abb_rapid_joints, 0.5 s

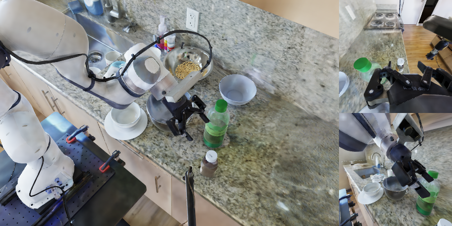R joints -17 -6 -18 -143 -86 136 -57, 373 -404 406, -1 -81 -59, -100 1 0, 89. Camera -66 -632 1181, 45 37 -81, 63 -78 -1
MoveAbsJ [-16.9,-6.0,-18.0,-142.9,-85.6,136.1,-57.5], vmax, fine, tool0;
g_MoveTo 88.6;

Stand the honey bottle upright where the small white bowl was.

MoveAbsJ [-16.1,-5.7,-17.8,-142.5,-83.1,134.5,-59.8], vmax, fine, tool0;
g_MoveTo 88.8;
